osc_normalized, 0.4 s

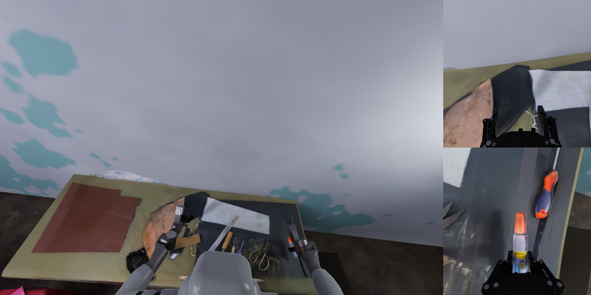R 377 -483 64, 28 -8 -96, 14 -98 13, 24. L 532 240 205, 84 -19 -50, -23 -97 0, 68. Camera -61 2 1454, 70 1 -71, 3 -100 1

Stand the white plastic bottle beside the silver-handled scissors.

[-0.299, 0.445, -0.002, 0.102, -0.003, -0.148, 0.68, 0.000, 0.000, 0.000, 0.000, 0.000, 0.000, -0.95]
